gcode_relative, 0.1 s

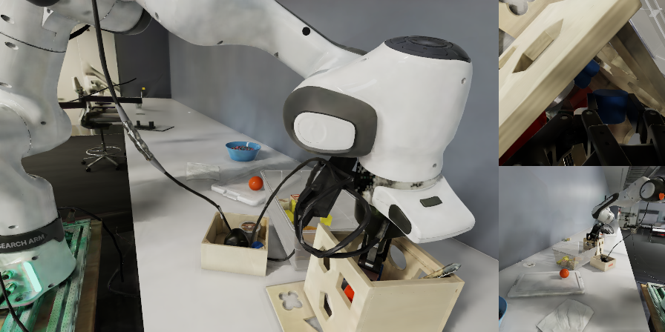R 557 -413 86, 28 16 -95, 82 47 33, 34. Camera 207 -627 374, 43 84 -33, 90 -44 5

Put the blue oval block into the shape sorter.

G91 G1 X0.1 Y-0.7 Z-0.3 A0.0 B0.0 C0.0 S45.6
